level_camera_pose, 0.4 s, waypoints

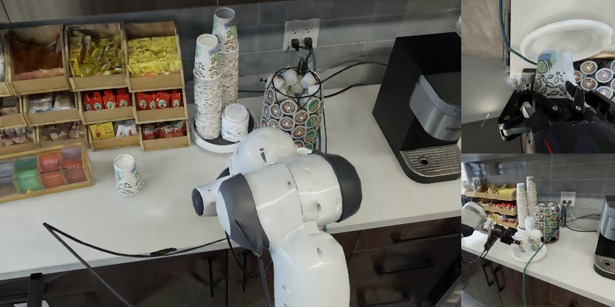R 190 1025 808, 78 39 48, -52 0 85, 80. Camera 1138, 0 74 67, 100 0 0
R548756452578539548448500585080

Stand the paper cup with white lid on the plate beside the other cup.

R548757451577541548447500585080
